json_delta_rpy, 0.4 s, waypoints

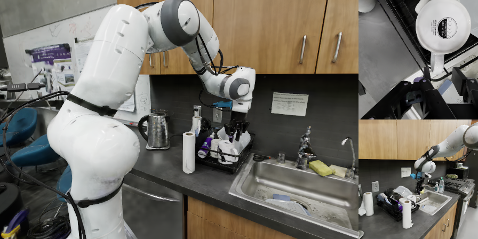R 668 57 196, 4 14 -99, 96 -30 0, 37. Camera -100 -397 516, 65 72 -25, 74 -67 -1

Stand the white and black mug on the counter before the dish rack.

{"arm": {"position": {"x": 10.8, "y": 5.4, "z": -32.1}, "rotation": {"roll": 0.1, "pitch": -0.3, "yaw": -2.2}}}
